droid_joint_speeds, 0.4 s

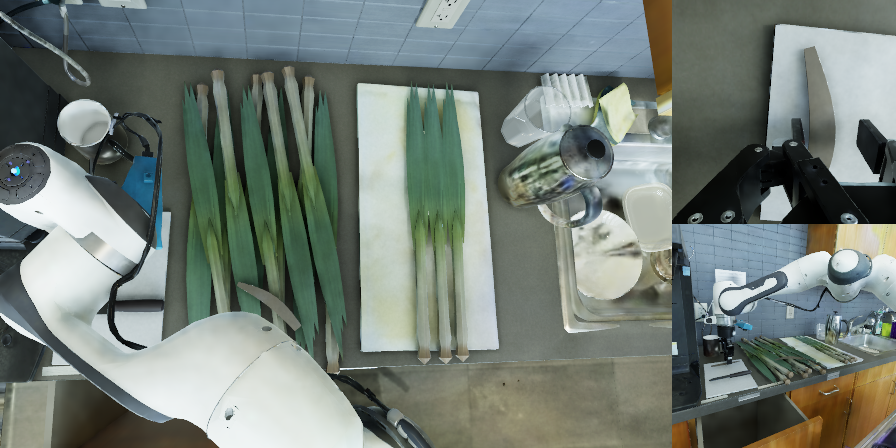R joints 11 54 29 -67 -25 113 -45, 656 369 158, -3 0 -100, -100 9 3, 44. Camera 489 141 998, 15 -16 -97, -16 -98 14

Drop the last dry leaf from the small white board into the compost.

[0.01, 0.01, -0.02, -0.01, 0.00, 0.03, 0.00, 0.49]
